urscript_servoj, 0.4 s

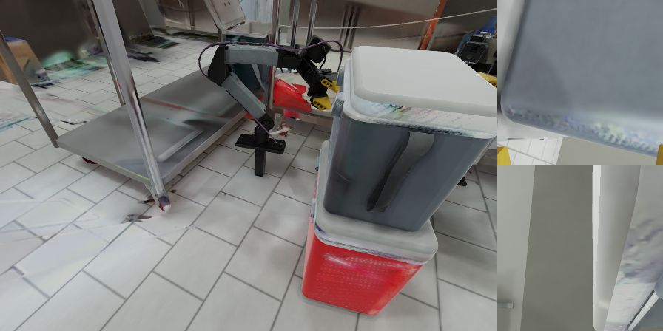R joints 178 53 69 -13 54 88, -243 -187 635, -55 83 3, -3 2 -100, 78. L joints -81 45 45 -29 55 -66, -97 84 450, -73 -63 -28, -20 -19 96, 57. Camera -887 128 776, 75 22 -62, 28 -96 1
servoj([3.1013, 0.9179, 1.2062, -0.2317, 0.9434, 1.5400]) # right
rq_move(42) # right
servoj([-1.4091, 0.7922, 0.7801, -0.5005, 0.9592, -1.1553]) # left
rq_move(99) # left

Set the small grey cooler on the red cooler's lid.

servoj([3.1109, 0.9273, 1.1912, -0.2807, 0.9500, 1.5705]) # right
servoj([-1.4082, 0.7922, 0.7801, -0.5005, 0.9592, -1.1553]) # left
rq_move(101) # left
